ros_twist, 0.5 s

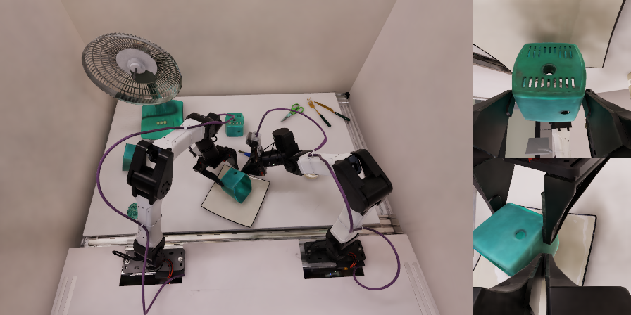R 288 -11 110, 8 93 -36, 96 -17 -21, 0. L 271 51 109, -23 -31 -92, 76 -65 3, 77. Camera -210 42 964, 55 -3 -84, -5 -100 0

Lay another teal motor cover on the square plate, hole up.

right_twist: {linear: {x: 0.003, y: -0.001, z: -0.003}, angular: {x: -0.01, y: 0.01, z: 0.00}}
right_gripper: {position: 0.000}
left_twist: {linear: {x: 0.000, y: 0.001, z: -0.004}, angular: {x: -0.01, y: 0.01, z: 0.01}}
left_gripper: {position: 0.055}
